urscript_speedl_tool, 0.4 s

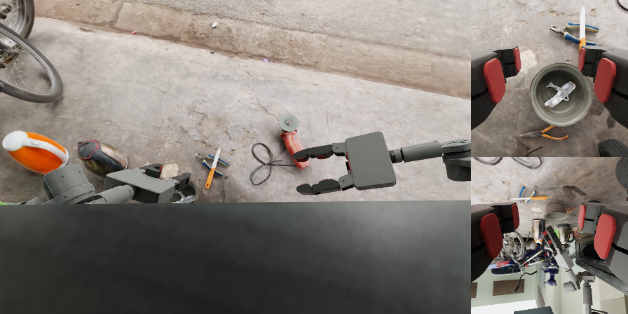R 246 795 291, -85 53 0, -1 -1 -100, 106. L -253 865 315, 16 85 50, 94 3 -35, 106. Base. Camera 1048, 0 91 41, 100 0 0

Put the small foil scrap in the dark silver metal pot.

speedl(in_tool([0.000, 0.000, 0.000, 0.00, 0.00, 0.00]), a=5) # right
rq_move(0) # right
speedl(in_tool([-0.014, -0.009, -0.002, 0.03, -0.04, -0.02]), a=5) # left
rq_move(0) # left
set_base([0.000, 0.000, -0.004])
